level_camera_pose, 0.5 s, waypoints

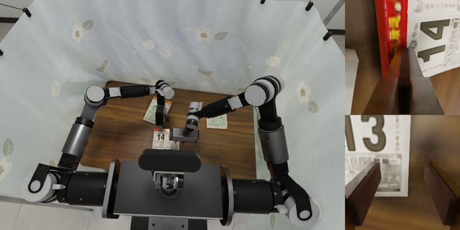R 50 1142 410, -15 98 8, 99 16 -1, 37. L -62 1149 490, -3 88 -48, -6 -48 -88, 0. Camera 1182, 1 89 45, 100 -1 0
R513786352485598508599516499037 L484787373497588452494452412000

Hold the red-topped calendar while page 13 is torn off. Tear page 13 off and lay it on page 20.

R513791353487599505599513498024
